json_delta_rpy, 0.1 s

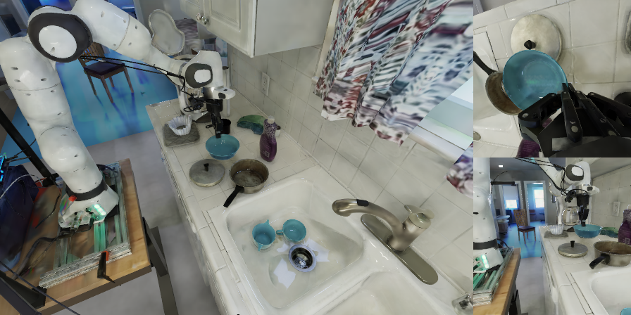R 543 18 121, -5 -25 -97, 9 96 -25, 2. Camera 276 -752 739, 31 66 -68, 91 -42 0

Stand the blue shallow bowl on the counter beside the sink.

{"arm": {"position": {"x": 6.4, "y": 9.0, "z": -6.1}, "rotation": {"roll": -0.2, "pitch": -0.1, "yaw": 0.7}, "grip": 0.01}}
